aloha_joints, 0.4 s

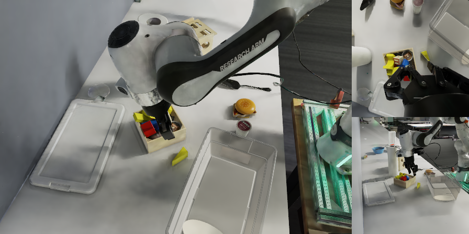R joints 11 22 7 -99 -6 108 -4, 568 158 111, -21 -12 -97, -42 91 -2, 54. Camera 458 595 725, 12 -61 -78, -98 -20 1
[0.190, 0.382, 0.118, -1.726, -0.104, 1.878, -0.065, 0.63]

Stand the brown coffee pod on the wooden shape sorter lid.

[0.146, 0.192, 0.035, -2.007, -0.010, 2.201, 0.332, 0.62]
